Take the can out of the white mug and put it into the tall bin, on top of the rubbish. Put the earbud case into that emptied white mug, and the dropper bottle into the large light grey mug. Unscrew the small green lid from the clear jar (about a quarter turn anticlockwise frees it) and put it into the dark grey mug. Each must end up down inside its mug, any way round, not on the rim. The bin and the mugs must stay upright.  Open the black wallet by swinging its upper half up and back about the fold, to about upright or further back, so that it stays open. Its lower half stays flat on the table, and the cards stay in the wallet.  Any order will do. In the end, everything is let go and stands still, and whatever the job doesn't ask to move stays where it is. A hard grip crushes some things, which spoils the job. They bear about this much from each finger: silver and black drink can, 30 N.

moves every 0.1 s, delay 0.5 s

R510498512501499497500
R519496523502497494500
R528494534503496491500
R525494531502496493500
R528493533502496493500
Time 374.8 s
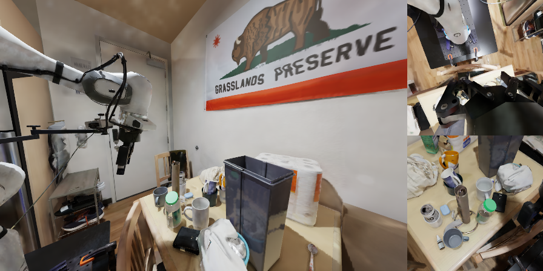C507 R423550354475597495460494591087e353467278

R532493535502495492500
R536492539502495490500
R530493532501495492500
R530493534501495492500
R532493536502495492500
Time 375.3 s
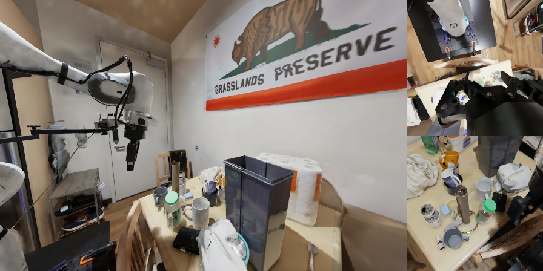C507 R429549363483598499457494590087e355466281

R536492540503494490500
R529493533502495492500
R530493534502495492500
R532493536502494491500
R534492538502494490500
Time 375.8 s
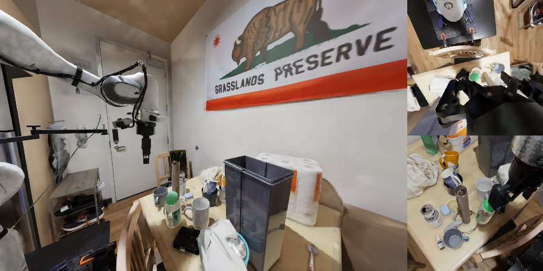C507 R439547374493600502453495588087e361463286

R529493533502495492500
R527494530501496493500
R525494527501496494500
R523494525501496494500
R521495522501497495500
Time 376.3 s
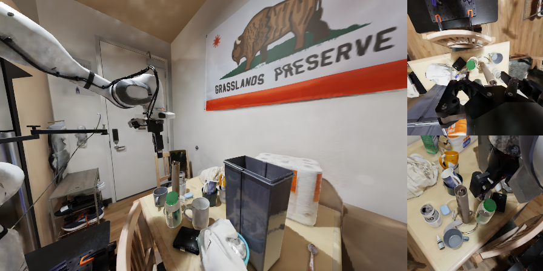C507 R448545385502600506449496586087e366461292

R518495519501497495500
R516496516501498496500
R515496514500498496500
R514496513500498496500
R514496513500498496500
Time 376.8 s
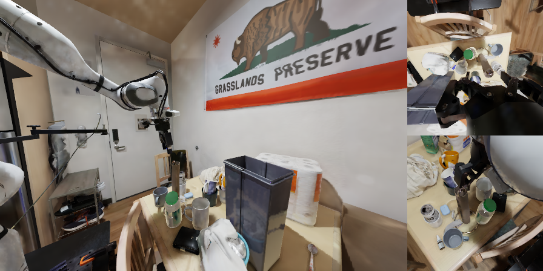C507 R455544394510599509445498583087e372459297

R514496513501499496500
R512496510500499497500
R510497508
R508497506
R508497505
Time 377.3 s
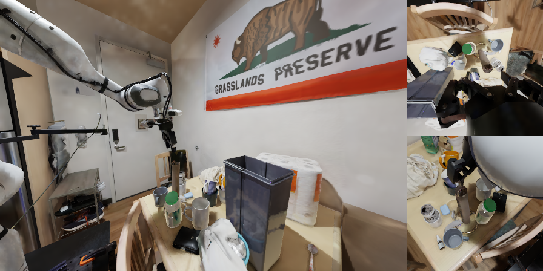C507 R458543398513599511443498582087e374459299

R507497504
R507497504
R506498503
R505499502
R503500501
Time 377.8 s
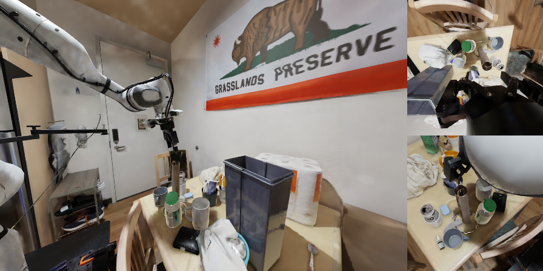C507 R460543400514598511443499582087e375459301

hold
hold
hold
hold
R497499514501504498500
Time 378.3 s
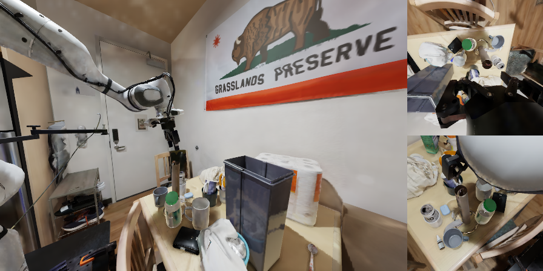C507 R461542401515598511442500582087e376459301

R495499529501509497500
R494500539501511497500
R493501547501512497500
R496502549501513497500
R497502548502513497500
R498508548502513497500
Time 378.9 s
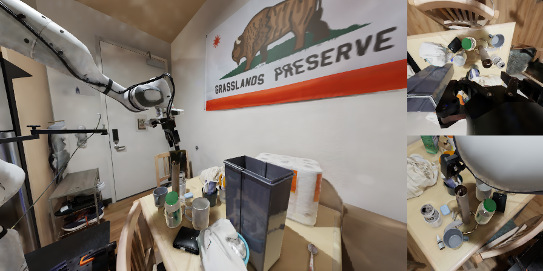C507 R461542402517598511444500583087e377459303

R498514547502513497500
R498518543502512497500
R497527538501510498500
R497535534501509499500
R496538530501508499500
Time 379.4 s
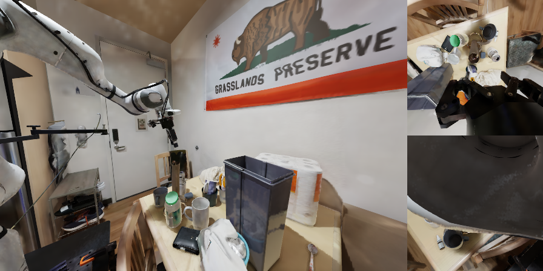C507 R458542420525596509459502591087e383460311

R496542527501507499500
R496544524501506499500
R495543522501505499500
R495545520501504499500
R496545519501504499500
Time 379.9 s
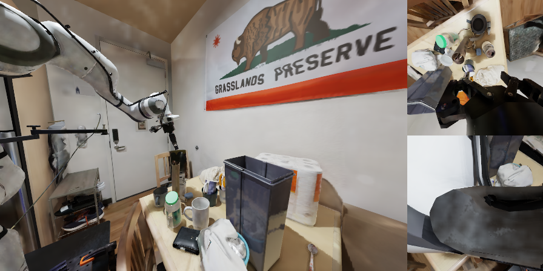C507 R457552433530595507472501596087e391462320

R497543517500504499500
R498532513
R499527511
R499522509500502499500
R499520508
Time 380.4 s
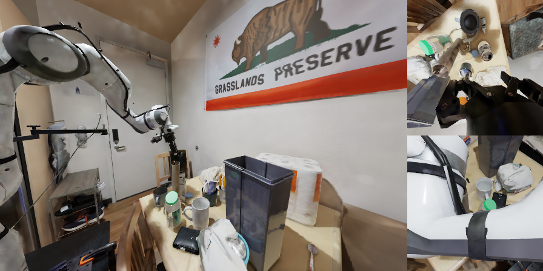C507 R456566439532595507479500598087e398466328

R499518507
R499516506
R499513505
R500512504500501499500
R499511504
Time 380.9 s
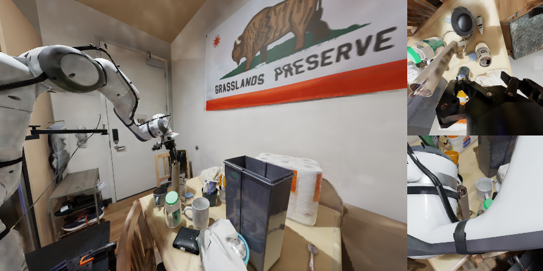C507 R455579444533594506483500598087e404470335

R499511503
R499510503
R499507502
R500505501
R500502501
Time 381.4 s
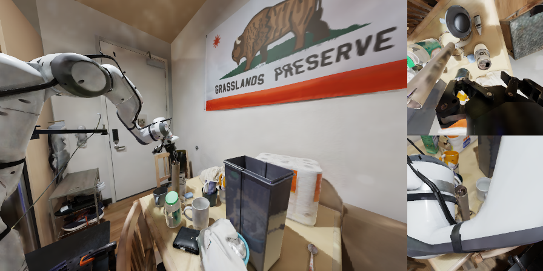C507 R455583445533594506484499599087e406472337

hold
hold
hold
R499502500
hold
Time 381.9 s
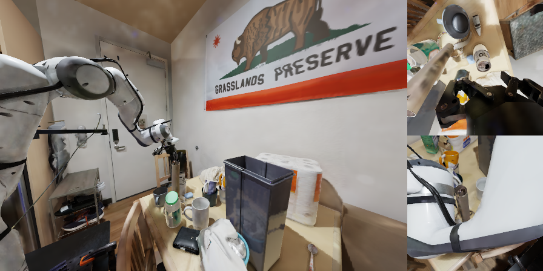C507 R455586446533594506484499599087e406473339

hold
hold
hold
hold
hold
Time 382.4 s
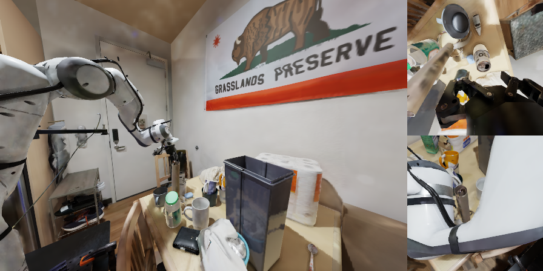C507 R455586446533594506484499599087e406473339

hold
R505514502500500500490
R509526504500500500490
R510531505500500500493
R510534506
R508530507
R506525507
R504520506
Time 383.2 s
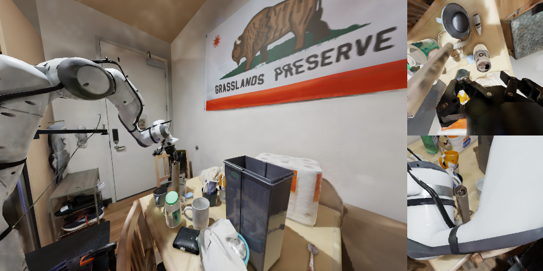C507 R456588446534594506484500599076e407474340

R503516505
R502512504
R502510503
R501509502
R501509502
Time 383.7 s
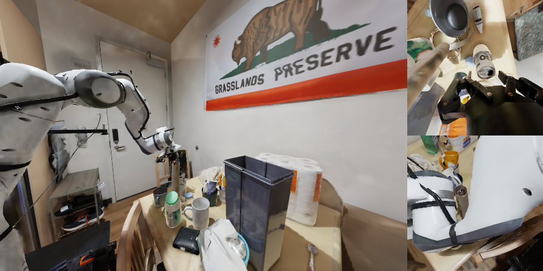C507 R459599447533594506484500599077e411479345

R501509502
R501506502
R501504501
hold
hold
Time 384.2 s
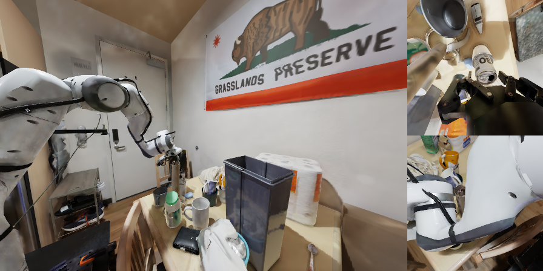C507 R459604448533594506484500599077e412481347

hold
hold
hold
R500499501500501499480
R500499500500500500480
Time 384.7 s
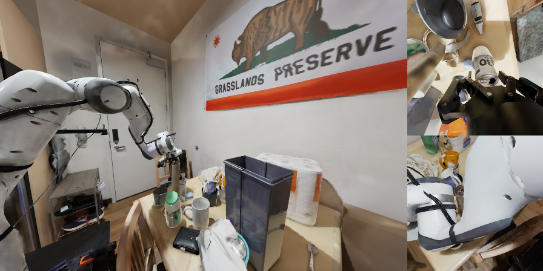C507 R459606448533594506484500599077e412482348

R500499500500500500483
R500500499500500500494
hold
hold
hold
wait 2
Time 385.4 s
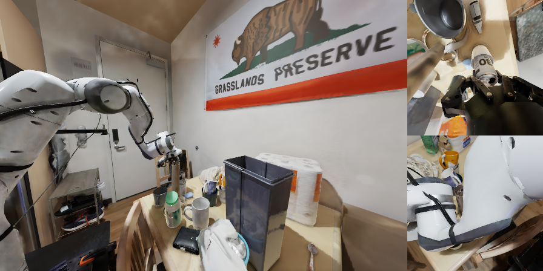C507 R459605448534594506484500599057e412482348

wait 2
R500486499
R499471499
R499457499
R498447498
R497439495
R497435493497500501500
R497429492497500502500
R497424491497499502500
R501421487496499502500
R504421482495498501500
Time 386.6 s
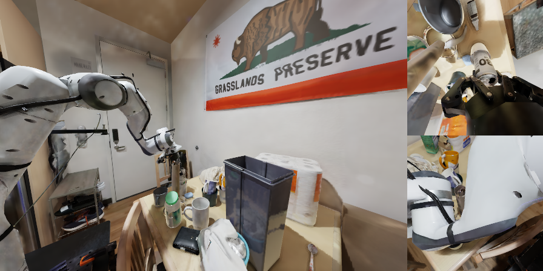C507 R460594450535593508485497599057e409478345

R511423476494498501500
R515427472494498501500
R519430468494498501500
R521432467494497501500
R522434465493497502500
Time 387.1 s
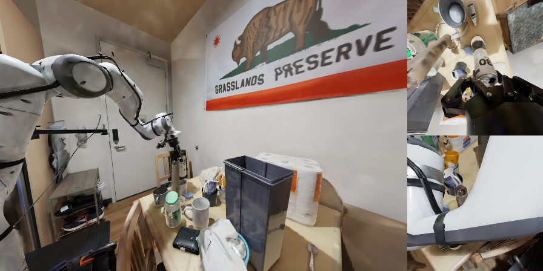C507 R462568449537593507485498599057e403471337

R524435464493497502500
R526438463492497501500
R528440462493497501500
R531445460492496501500
R533448458492496502500
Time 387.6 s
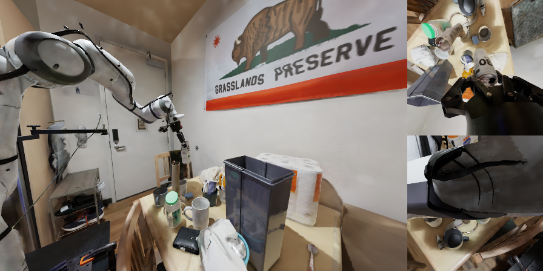C507 R470544441540592504484503599057e399466329

R531458460492496502500
R529467463493496502500
R526474467493496502500
R515483476494497502500
R516486475494497502500
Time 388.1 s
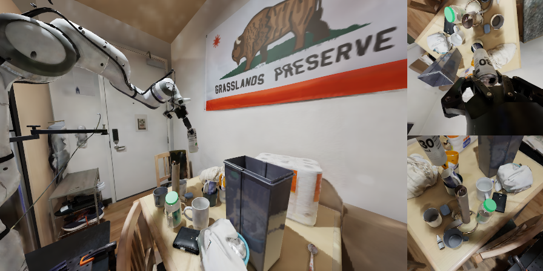C507 R485520427544590497483511598057e398464324

R520487472494497501500
R526486467493497500500
R520489472494497501500
R521491471493497500500
R523494470493497500500
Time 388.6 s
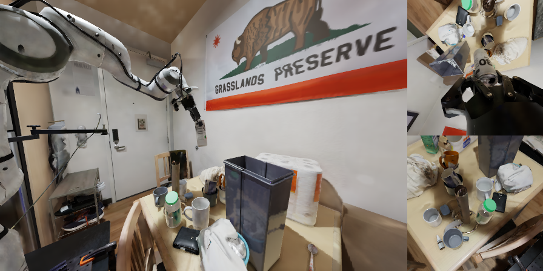C507 R496511417545589493482517597057e399464322

R528495466492497500500
R521496473494497500500
R524497473494496500500
R526498473494496500500
R531499470494496499500
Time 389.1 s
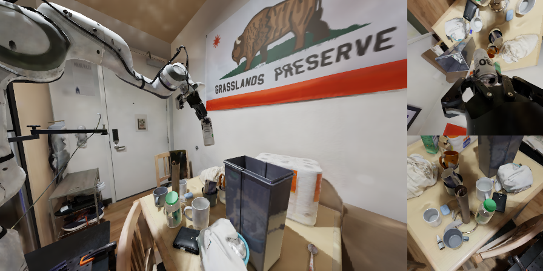C507 R506508408547588489481522596057e400464321

R525500478495496499500
R527502477495496499500
R529504476494495499500
R533505472494495499500
R526504478495496500500
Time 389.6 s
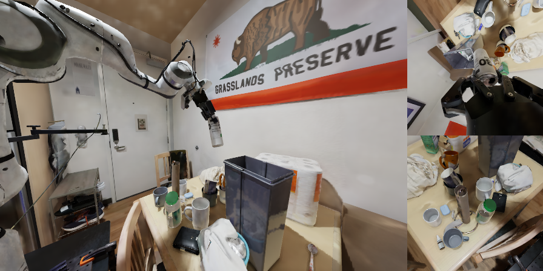C507 R517507395548586483481529594057e402464320

R527505477495496500500
R528505476495496499500
R533505472494495499500
R526504478495496499500
R527505477495496499500
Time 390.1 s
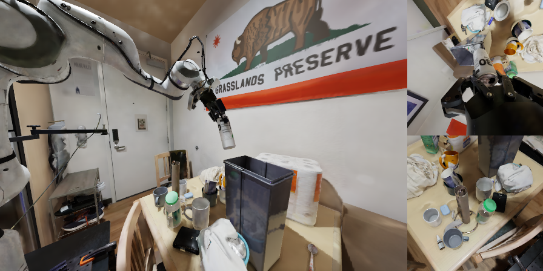C507 R526508387551584480480534592057e404464319

R529506476495496499500
R531506474494496499500
R527506478495496500500
R524506481495496500500
R521504485496496500500
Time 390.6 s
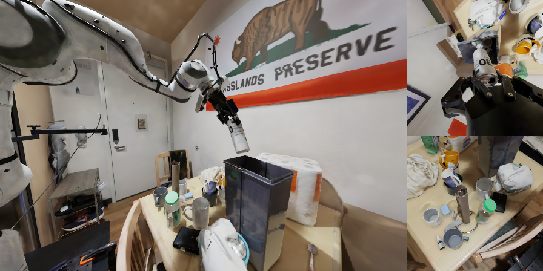C507 R538510376553581476480540590057e408465319

R520502487496496500500
R518502488497497500500
R516501490497497500500
R514500492498497500500
R513499494498497500500
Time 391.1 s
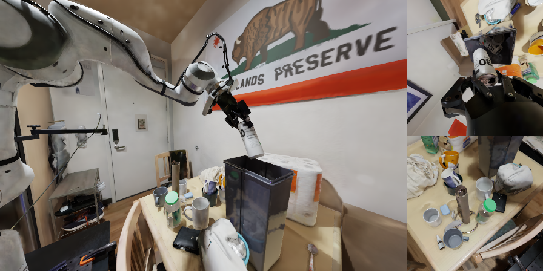C507 R546512367555579472479545587057e411466318

R513499494498497500500
R513499494498497500500
R513500494498497500500
R511499496498497501500
R508499498498497501500
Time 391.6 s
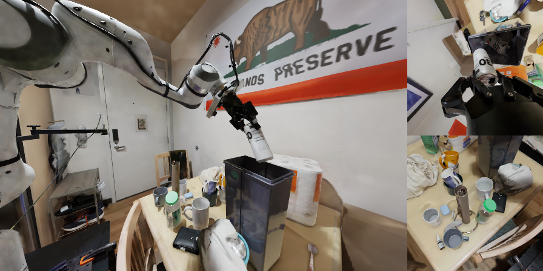C507 R551514363555578471479547586057e412467318

R506498500498497501500
R505497501
R505497501
R505497501
R504498501
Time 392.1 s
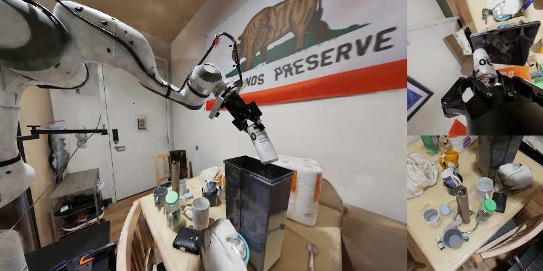C507 R553514361556577470479548585057e413467318

R503500500
hold
hold
hold
R498500501
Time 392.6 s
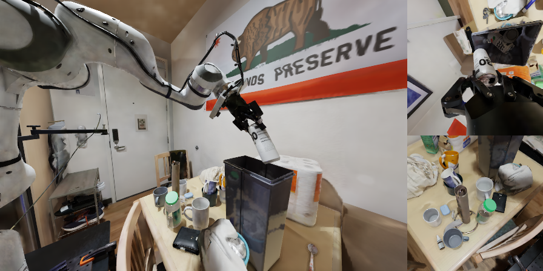C507 R554514361556577470477549584057e414468318

R498500500
R498500500
R498500499
R498500499
R498500499
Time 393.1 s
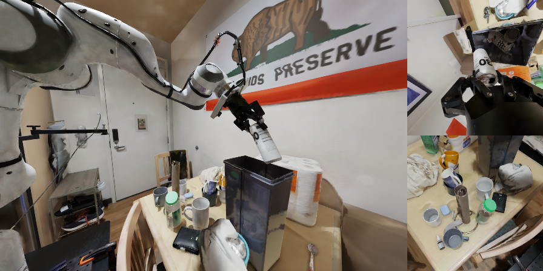C507 R555514361556577471476549584057e415468319

R498500499
R498515499
R497530499
R497544499
R498540500
R500540500501499498500
R500536500501499497500
R500534499502499497500
R499531498502499497500
R499526498501500497500
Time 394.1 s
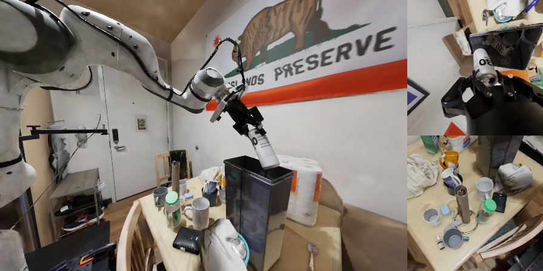C507 R554522362554578470475549583057e415469319

R500517498
R500514499
R501512500502500497500
R501513500502500497500
R501513499
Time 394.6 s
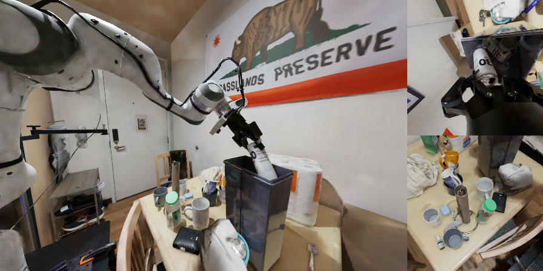C507 R554534362555579471474549583057e416469319

R501513499
R501513499
R501512499
R501509499
R501506499
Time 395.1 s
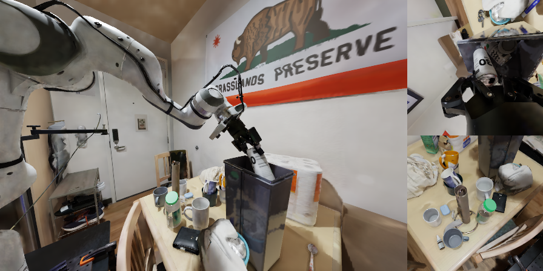C507 R554538362555579471474549583057e417469319

R501504499
R501503500
R500503499
hold
R498500500
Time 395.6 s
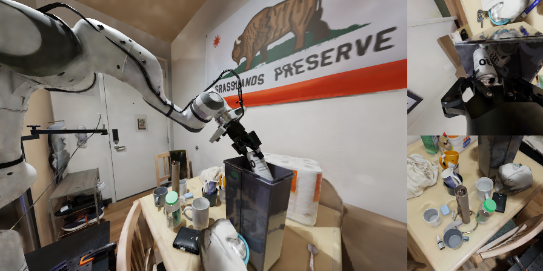C507 R553541361555579471474549583057e417469319

R498498501
R498497501
R498497500
R498497499
R498499498
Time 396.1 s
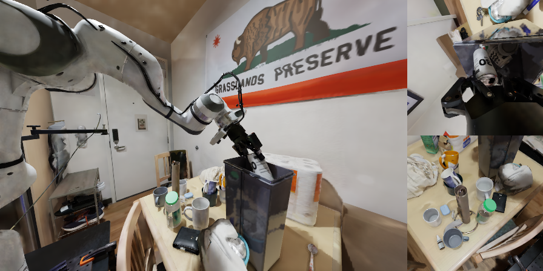C507 R554542361556578472475548584057e417469319

R499500498
hold
hold
hold
hold
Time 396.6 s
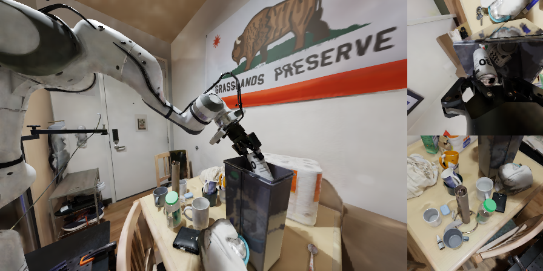C507 R554542362557577472476548584057e417469319

R500500500499500501520
R500500500499500501520
R500500500499500501517
R500500500499500501507
hold
hold
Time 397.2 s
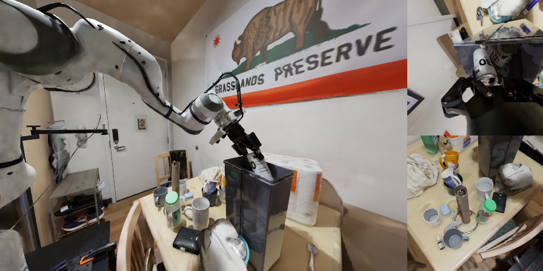C507 R554542361557577472476548584059e417469319

hold
hold
hold
R501499501
R501499502
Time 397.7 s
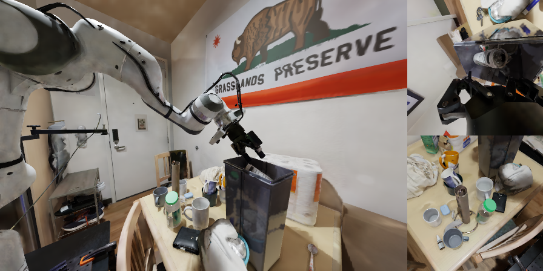C507 R554542361557577472476548584077e417469319

R497487504
R492474506
R488463508
R484457508
R479451508
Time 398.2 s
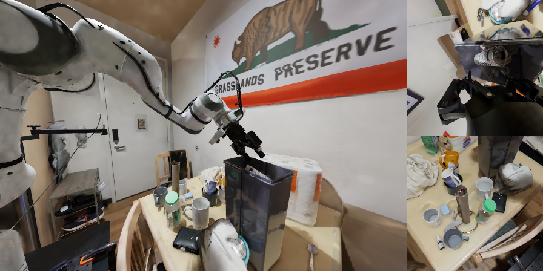C507 R554542361556577471475549584077e416469319

R476448508503500501500
R468471507508502503500
R462496505512505505500
R460516502514506506500
R457530500515507506500
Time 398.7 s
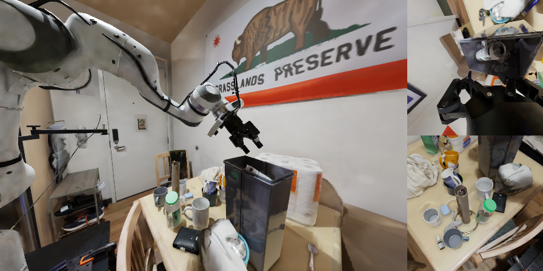C507 R551531363557577470476550583077e414468318

R455534499517508506500
R456533500517508505500
R455533500518508505500
R455532499518509505500
R458531498518509505500
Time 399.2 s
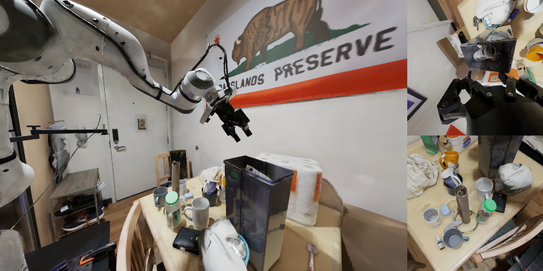C507 R540524366551583477477539589077e406464315

R458531497518510505500
R458531497518510505500
R460529496517510505500
R460529496517510506500
R459529496518511506500
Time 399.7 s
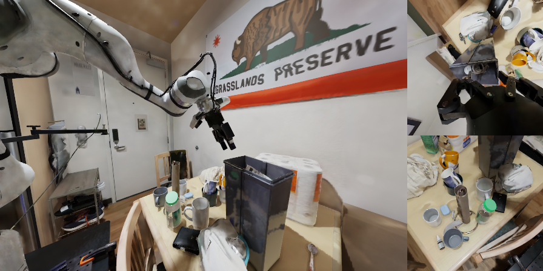C507 R525536368540591488481521596077e399461311

R462527496517511506500
R461528497516511506500
R460529497516511507500
R461527498516510506500
R461528498516510507500
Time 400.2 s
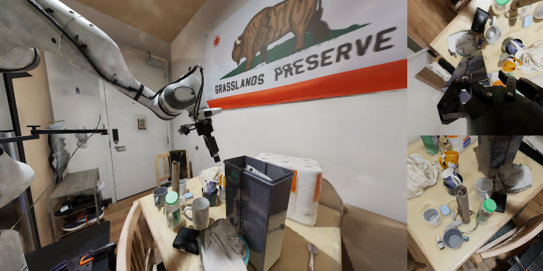C507 R512546369531595500488504599077e392460307

R460528497515510507500
R462526496514510507500
R462527496514510507500
R461528496514511508500
R463527496514510507500
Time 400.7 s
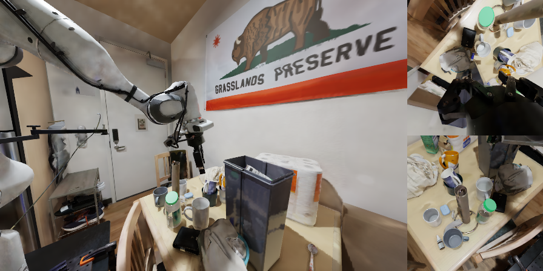C507 R497557370519597515501484599077e386459303

R463528496513511508500
R463528495513511508500
R465527495512511508500
R475520493509509505500
R479517493507508503500
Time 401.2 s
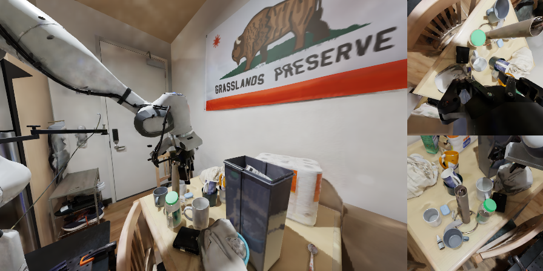C507 R482568372508595529514470594077e383459300

R483514493506508503500
R484513494506507503500
R486512493505507502500
R490511492504507501500
R492510492503506501500
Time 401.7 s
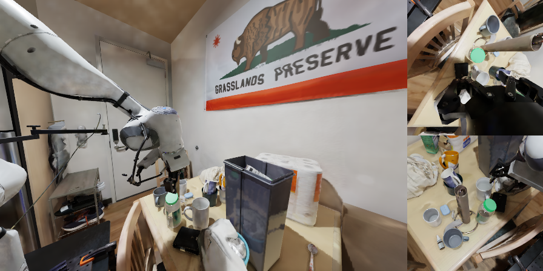C507 R470577372499592540525461589077e381459297

R493509492503506501500
R494508492503506501500
R494508492503506500500
R495508492502506500500
R497506492502505499500
